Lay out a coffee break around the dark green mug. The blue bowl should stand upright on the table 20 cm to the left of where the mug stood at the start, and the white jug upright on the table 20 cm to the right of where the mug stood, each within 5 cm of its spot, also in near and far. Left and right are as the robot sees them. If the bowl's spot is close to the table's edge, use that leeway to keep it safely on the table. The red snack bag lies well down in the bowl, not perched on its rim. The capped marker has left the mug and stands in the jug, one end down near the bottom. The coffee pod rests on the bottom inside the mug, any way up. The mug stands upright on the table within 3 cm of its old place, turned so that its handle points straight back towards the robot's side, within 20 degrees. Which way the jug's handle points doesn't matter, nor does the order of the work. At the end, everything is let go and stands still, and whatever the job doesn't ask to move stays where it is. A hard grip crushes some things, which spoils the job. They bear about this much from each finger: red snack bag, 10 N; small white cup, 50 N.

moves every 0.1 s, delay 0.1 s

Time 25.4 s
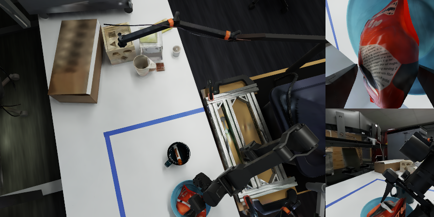C574 R537749214457577452571561534084

hold
hold
hold
hold
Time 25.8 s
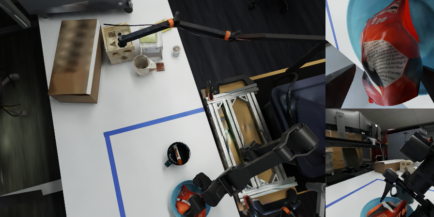C574 R537749214457577452571561534085

R503495503
R505491506
R506488507
R507488507
R506490506
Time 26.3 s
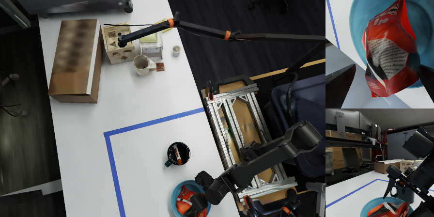C574 R539746216457577452571561534085

R505490506
R505488506
R505487506
R505486506
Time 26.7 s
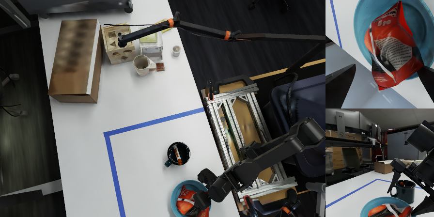C574 R541741219457577452571561534085

R505487506
R505487506
R503492503
R501497501
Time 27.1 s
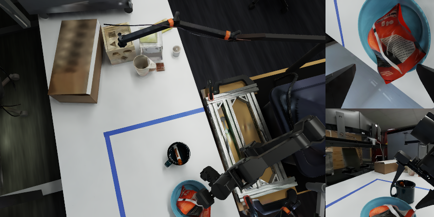C574 R543736221457577452571561534085

hold
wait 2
R498499501
R492497503502500502500
R484493505503500504500
